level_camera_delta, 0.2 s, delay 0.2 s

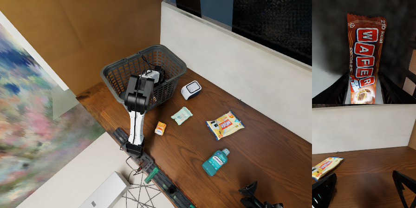R 438 638 -23, 74 8 67, 67 2 -74, 97. L 16 774 537, 12 99 9, 60 0 -80, 50. Camera 819, 0 85 52, 100 0 0

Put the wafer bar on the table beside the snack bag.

R500500500500500500500 L501500501500500499491
